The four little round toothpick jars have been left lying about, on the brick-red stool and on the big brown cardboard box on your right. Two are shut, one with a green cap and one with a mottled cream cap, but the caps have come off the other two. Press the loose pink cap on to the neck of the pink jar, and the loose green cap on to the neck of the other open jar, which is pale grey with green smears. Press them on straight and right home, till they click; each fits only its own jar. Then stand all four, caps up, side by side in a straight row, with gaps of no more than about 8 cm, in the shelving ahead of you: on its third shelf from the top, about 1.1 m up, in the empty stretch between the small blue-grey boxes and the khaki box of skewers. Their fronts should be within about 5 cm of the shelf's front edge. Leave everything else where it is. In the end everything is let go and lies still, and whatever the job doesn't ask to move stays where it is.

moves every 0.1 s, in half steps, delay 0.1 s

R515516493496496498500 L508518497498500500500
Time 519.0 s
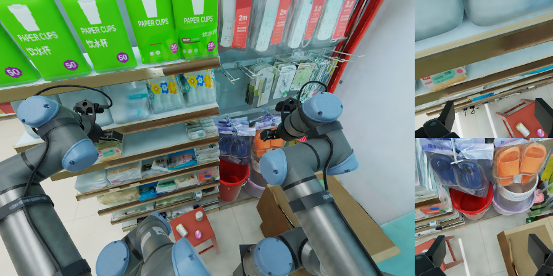C546 R566632372499588548600501500087 L396627370497586550600504500088

R527534487494494495500 L517536494494500499500
R555568473489488493500 L533572487488502499500
R572586465485484492500 L544594482486502499500
R589604456481480492500 L555618475482502498500
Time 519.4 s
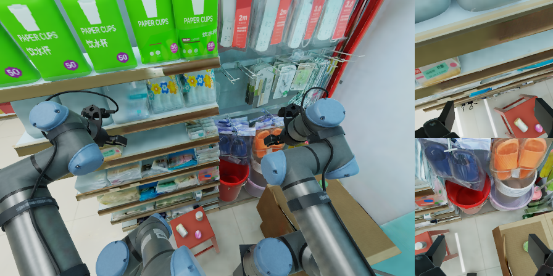C546 R572640369500590544600498505087 L399636369497589546600503500088

R593610455481478492500 L557626473482502500500
R595614453481478490494 L561630472478504500500
R595612453481480490494 L561630474478504500500
R595612453481480490493 L561630474478502498500
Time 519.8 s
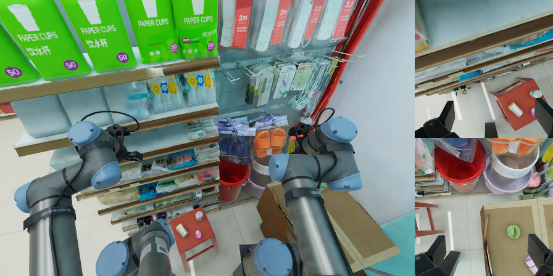C546 R589660360500595532598493519084 L410658364498594535600503498088

R595614453481480492500 L559632474478502498500
R591610454483478492500 L561630472478502500494
R587604456483478492500 L561630474478502500494
R574586463484480494500 L561630472480502500494
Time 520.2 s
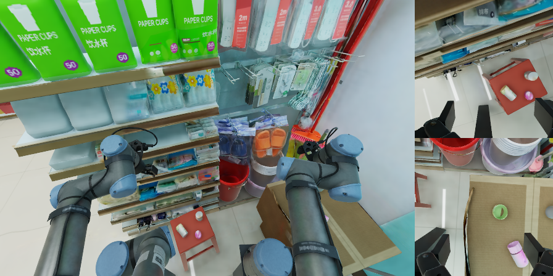C546 R606680352502598521594491533080 L421682359499598522600502496084

R563572468486484495500 L559630472480502500500
R542550478490490497500 L559630470480502500500
R532538483492492497500 L559630470480502500500
R515518491496496500500 L561632470480502500500
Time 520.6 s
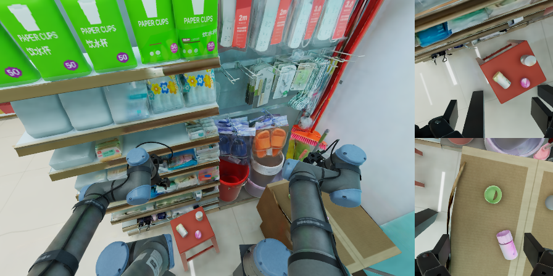C546 R616692347503599514590492542080 L432706354499600509600501495082

R506508497 L561630470482502500500
L557622471484502500500
L553612471486502501500
L544592476488502501500
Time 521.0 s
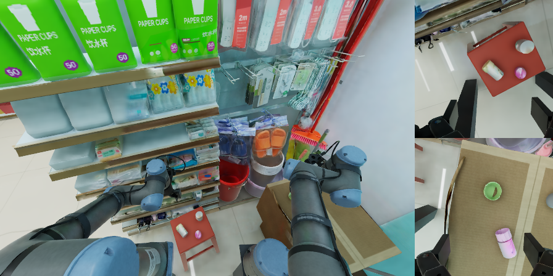C546 R618694346503599512590492544080 L442728349499600498600501493082

L538578480490500499500
L525554486494500499500
L519540488
L509520493
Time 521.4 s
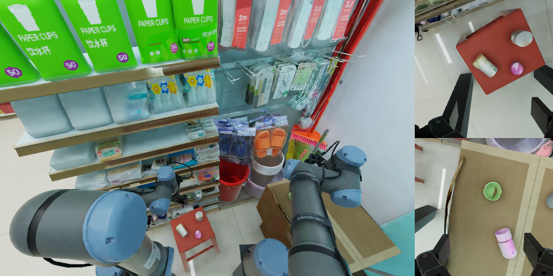C546 R618694346503599512590492544080 L449742346499600493600500493082

L503510494
L500502498
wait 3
R513516493496496498500 L508520497496500500500
R525532486494492497500 L517538494494500499500
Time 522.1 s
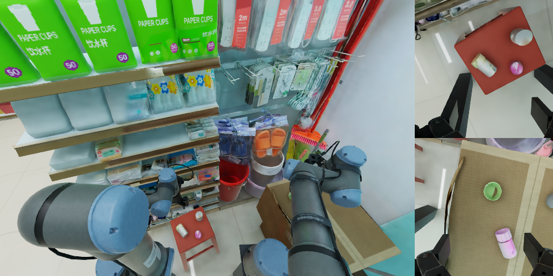C546 R618694346503599512590492544080 L449744345499600493600500493082

R549564475486486495500 L534576485490500501500
R563582468484484494500 L544598478490500501500
R578602459478480494500 L553624471490500501500
R583604456478478494500 L555630471492500499500
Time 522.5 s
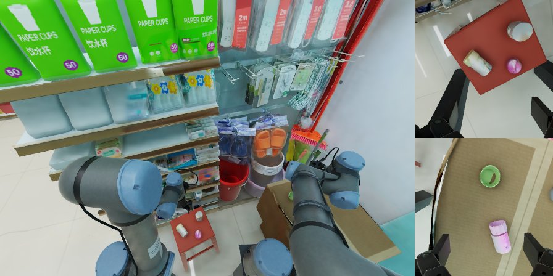C546 R626705342505600505585493552080 L455758342499599487600500493082

R578604457478478494500 L557636471
R574596461482478494500 L557634471496502500500
R562582466484482496500 L555628471
R553568471486484497500 L551620473496500502500
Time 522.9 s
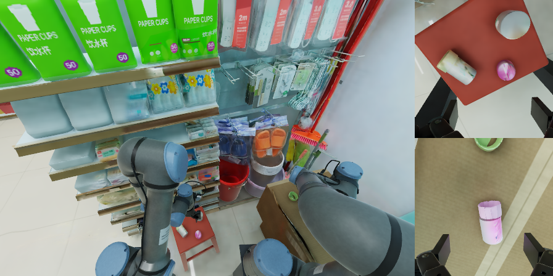C546 R640723334509599494577497564080 L466782337499599484600500492082

R538548482490490497500 L542600478
R531534487494492497500 L536586481
R517516494 L525558486
R508506497 L519544490
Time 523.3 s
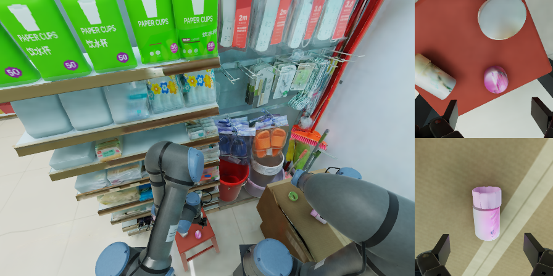C546 R647732331511599489572500569080 L473800334498598483600500492082

L509520495
L504510496
hold
hold
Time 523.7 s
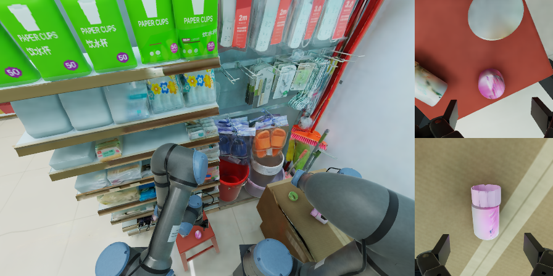C546 R647732331511599489572500569080 L475804333498598483600500492082

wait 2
R502520498 L501520494
R504540496 L501540490
R507562493 L501562488
R507570491 L501568488
R505564490 L501562488
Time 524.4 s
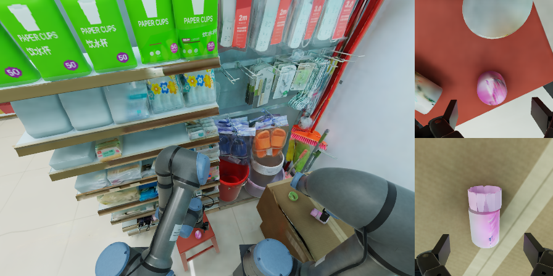C546 R649740330511599489572500569080 L475811331498598483600500492082

R503552492 L501550490
R503536494 L501536494
R503532494 L500530496
R500518496 L500518498
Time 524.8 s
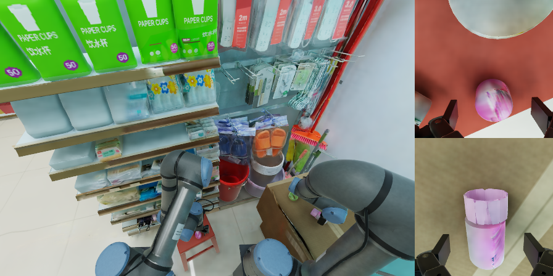C546 R649749329511599489572500569080 L475820329498598482600500492082

R498508498 L500508500
R498500500500500500460 L500500500500500500460
R498500500500500500460 L500500500500500500460
R498500500500500500460 L500500500500500500460
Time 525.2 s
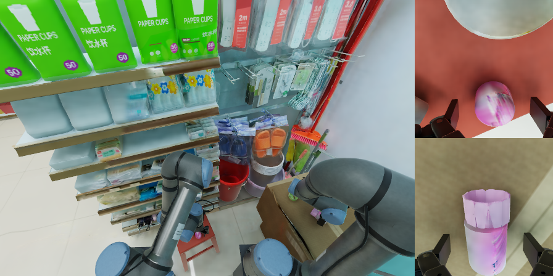C546 R650750329511599489572500569071 L475822329498598482600500492072

R498500500500500500460 L500500500500500500460
R500500500500500500460 L500500500500500500460
R500500500500500500460 L500500500500500500460
R500500500500500500460 L500500500500500500460
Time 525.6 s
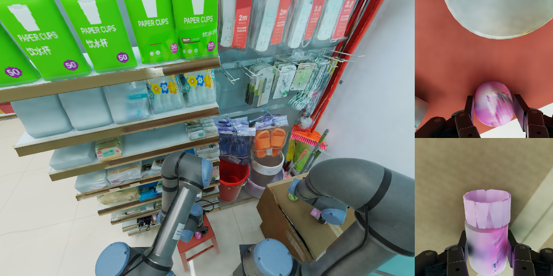C546 R649750329511599488572500569041 L475822329498598482600500492047

R500500500500500500460 L500500500500500500460
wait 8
R498478502 L500478502
R496458502 L500456502
R456444522510498505490 L498414516502508498490
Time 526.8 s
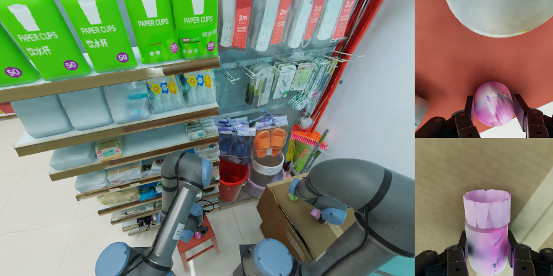C546 R649749329511599488572500569041 L475820329498598482600500492047

R420448541519496510490 L495392530502516498490
R378456557525494514490 L490368545504522498490
R368462558527494517490 L487362549504524500490
R358466561526492519490 L487356551506526499490
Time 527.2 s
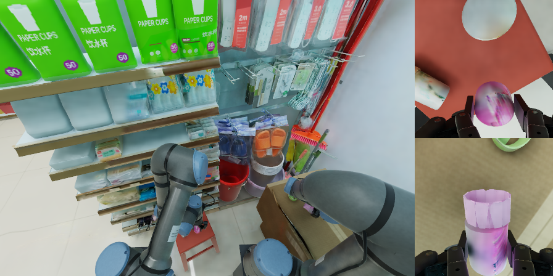C546 R634739336505600500571497571041 L474800334497599484598500483047

R358468559528492521490 L487356551506528497490
R358468557526492521490 L485356551507528495490
R358466555524492522490 L485354551509528495490
R358464557522490522490 L485354551511526495490
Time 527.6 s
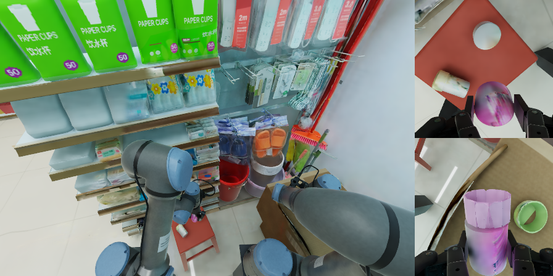C546 R608733346492598517568493573041 L472774343497599488594499466047

R358464557522490522490 L487354551511526495490
R358464557522490522490 L485354553511528495490
R358462557520488522490 L487354553511528495490
R358460555520488522490 L485354551513528495490
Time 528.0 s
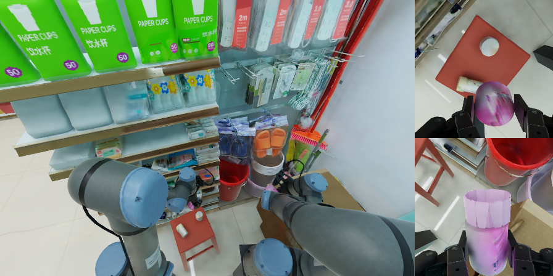C546 R582727357477593529564492576041 L469748352499600494586498450047

R358460555518486522490 L485354549511528495490
R358462551518488522490 L485354549511528495490
R357462549518486520490 L485354549511528495490
R353462542518486520490 L485352549511528495490
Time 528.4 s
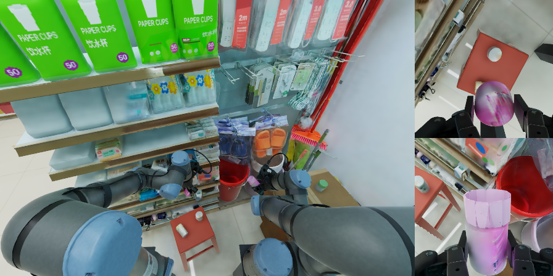C546 R556719367462585538559490580041 L467721360501600501576499435047

R353462540518486518490 L483352547511528495490
R354462538518486518490 L485352549511528495490
R354460534520486518490 L485354547513530495490
R354458532522488518490 L487362547513528495490
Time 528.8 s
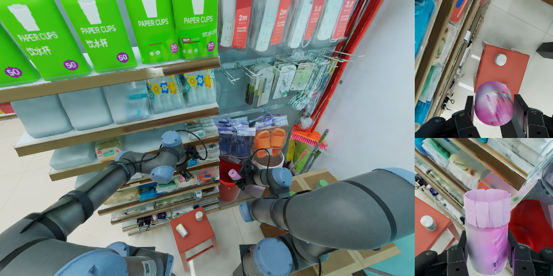C546 R530712374449574544553487584041 L464695369505600507563502422047

R352456532526490521490 L486368543513526495490
R352454532528492521490 L489390535511522495490
R354452530530492521490 L489406527508520497490
R355448528532496523490 L492438517506512499490
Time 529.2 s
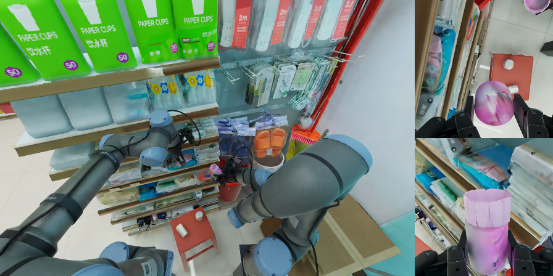C546 R503704380438559551549479584041 L462672376510599513550506414047

R355448528534500525490 L495454514504508498490
R361446523532504527490 L497478506
R370446520532506527490 L498488502
R397446510526506525490
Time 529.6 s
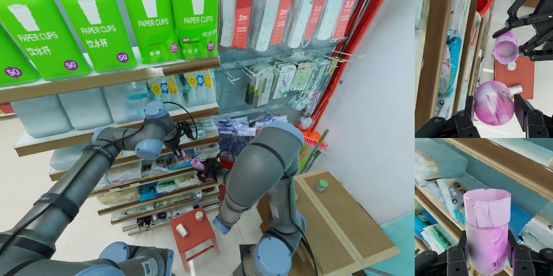C546 R477694385430536561554470579041 L461665378511598514545507411047

R417448504520506520490
R454454498509502511490
R473460493
R492478495
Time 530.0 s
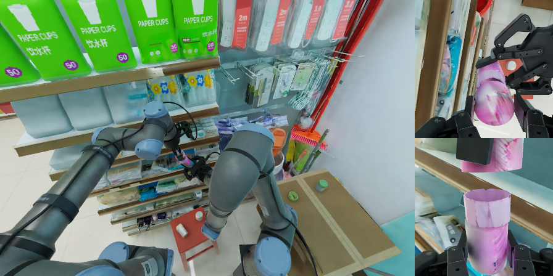C546 R464685385429522567559467574041 L461665378511598514546508411047

R496490498
hold
hold
L498506500502500498490
L498512500506500497490
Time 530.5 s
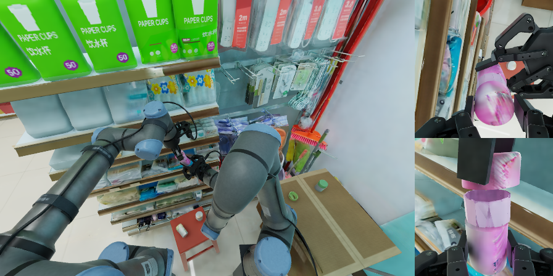C546 R463682385428521566559468574041 L461665378512598514546508411047

L500512500
L502510502
L502508502
L504510502
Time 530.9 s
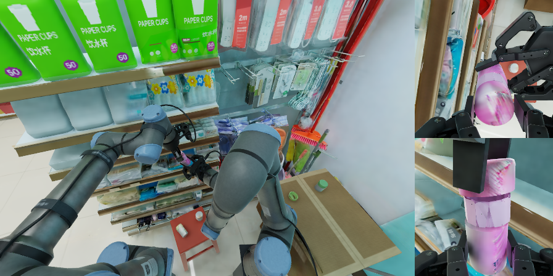C546 R463683385428522566559468574041 L461667378513598517546509412047

L504510502
L504510502
L502506502
L502504502
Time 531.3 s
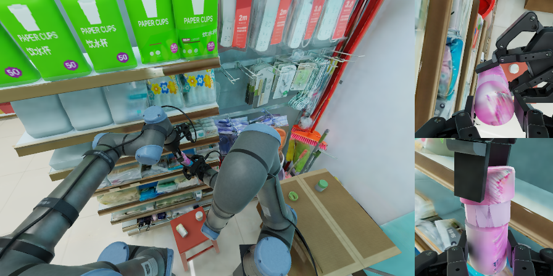C546 R463683385428522566559468574041 L461668379513598517546509412047

hold
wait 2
L504510502
L506518505
L508522505
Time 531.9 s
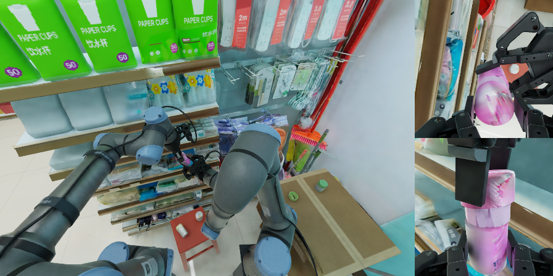C546 R463683385428522566559468574041 L461669379513598517546509412047

L506520505
L506518505
L506518503
L504512502
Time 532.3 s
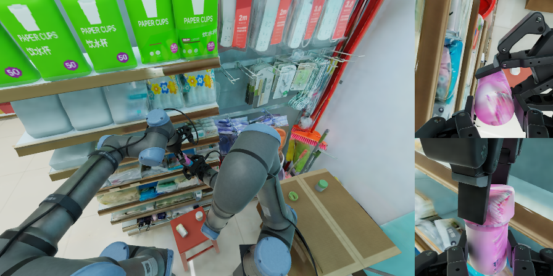C546 R463683385429522566559468574041 L462673380513598517546510412047

L502506500
R498496498 L502504498
R498496498 L502504498
R498496498 L500504498498500500515
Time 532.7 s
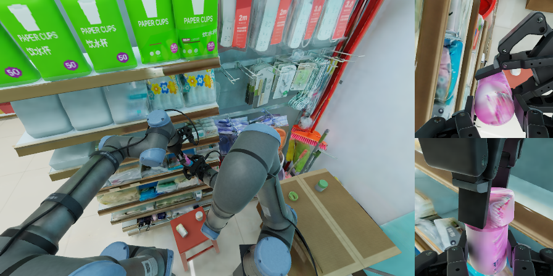C546 R463683385429522567559468574041 L463673380513598518546510412047

R498496498 L500504500498500500515
R498496498 L500504500498500500515
L500502500500500500509
hold
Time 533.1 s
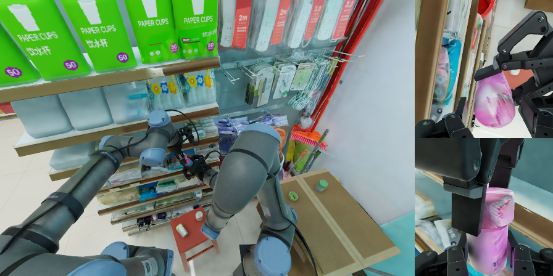C546 R463683385428522566559468574041 L463674380513598517546509412062

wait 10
L498476498
L495454493
L499412490
L505392486502500502500
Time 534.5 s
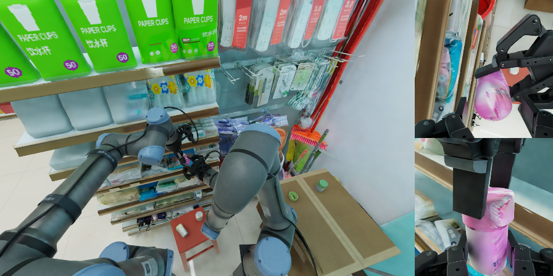C546 R463683385428522566559468574041 L462669379513598517546509412062

R492496501497504508490 L515370485504500504500
R486492503492508515490 L521370486505498507500
R463476510493520527490 L523384488506498505500
R448464517495528532490 L521402490506498505500
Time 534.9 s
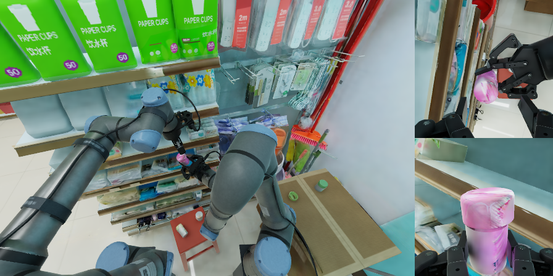C546 R461681385430519569563473573041 L465646377510598519546512412062

R424444539493542531490 L515434493
R416432556490550525490 L512450497
R414434582484546519490 L506476499
R423448595480536516490 L504490500
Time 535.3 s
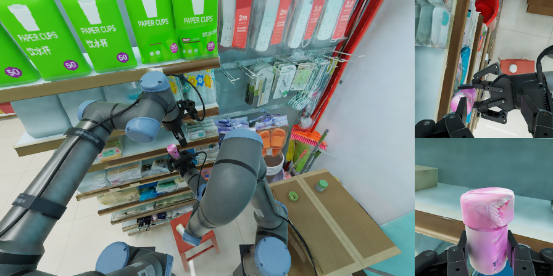C546 R448671393447512584584490554041 L468634375509597521546515413062

R440476603483520510490
R451494596491512507490
R467520575
R475528556
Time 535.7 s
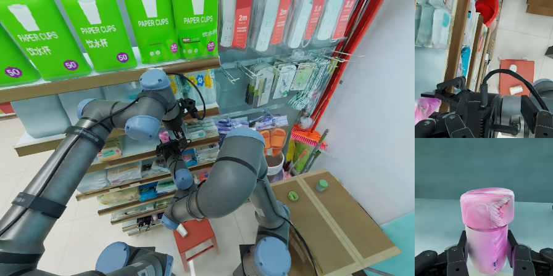C546 R437667410458516589590499543041 L468633375509597521546515413062

R489534527
R497532512
R500522502
R500512502
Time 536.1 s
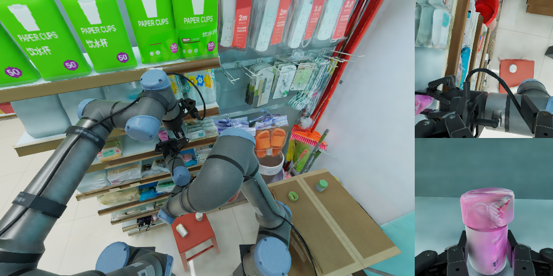C546 R434672415458516589590500543041 L468634375509597521546515413062

hold
hold
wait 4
R500500500500500500515
R500500500500500500515
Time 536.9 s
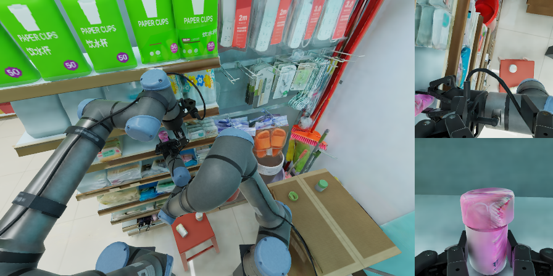C546 R434673415458516589590499543041 L468634375509597521546515413062

R500500500500500500515
R500500500500500500510
hold
hold
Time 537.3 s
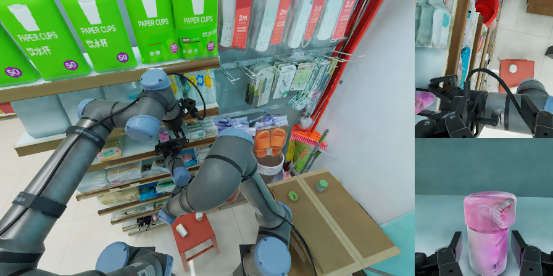C546 R434673415458516589590499543056 L468634375509597521546515413062

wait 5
R510494481
R518490464
R539490431496500502500
R552494417494502503500
R577512409487510505500
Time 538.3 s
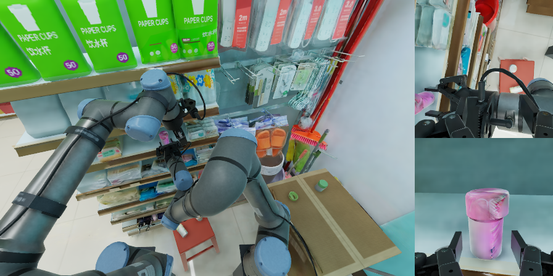C546 R439672408458517589591500542056 L468634375509597521546515413062

R589528414483514506500
R609546428479522508500
R620554439477526510500
R630560462477534510500
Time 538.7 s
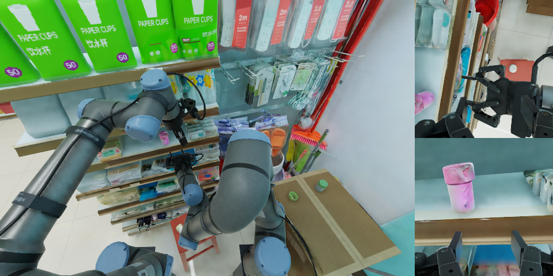C546 R456678393466525591594508533056 L468634375509597521546515413062

R635562473479536510500
R635562493481542508507
R635564501481544506507
R633564513483550506512
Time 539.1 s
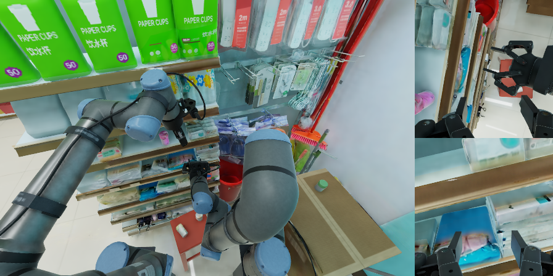C546 R480689389487536592598516508059 L468634375509597521546515413062

R633566515485550505505
R633566517488554503509 L492518497500500504500
R635568515488556503500 L484536494499500508500
R638566509488558501508 L469576489498498516500
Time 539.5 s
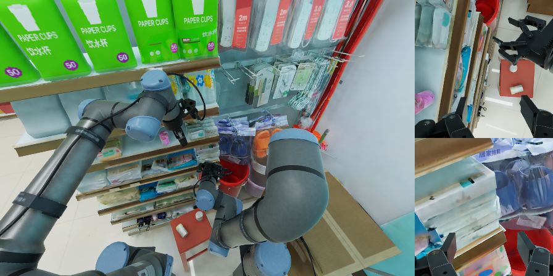C546 R504702392516545588595517474070 L467635375507598521546515413062

R638564505490558499500 L459598484498498520500
R637560497492560497507 L450624479496498524500
R637560491492560495500 L446630479496498526500
R634558483495560493500 L446638479498498526500
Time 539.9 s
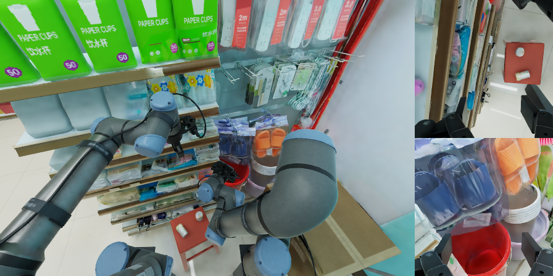C546 R529713392547550573579514440078 L460653373495598519545519413062

R635556479495560491500 L446638479498498524500
R631552474497560490500 L450642479498498520500
R629550470495560487500 L452642481498496520500
R626548466495560485500 L456644482500496518500
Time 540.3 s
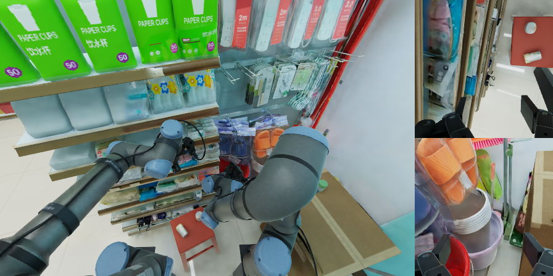C546 R554724389573548548551508414079 L450679369480596518543525413062

R624546466495560485500 L458644480500496516500
R622544464497560486500 L466644477501496514506
R622544460497558486500 L468644473501494514506
R621542455498558484500 L477644468499494514509
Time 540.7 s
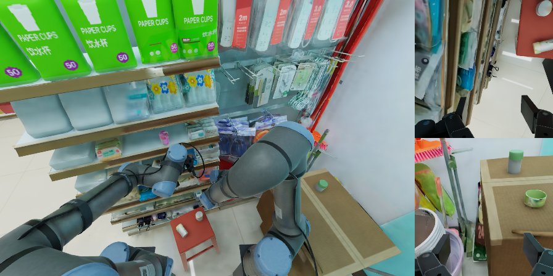C546 R576732382590541515516502401079 L443705366470594518543530415065

R621540451496558483500 L482646462498494516500
R613536451495556485500 L496646457496494520506
R603532452495552487500 L502644454494494522500
R582526458497542490500 L515640453491496529506
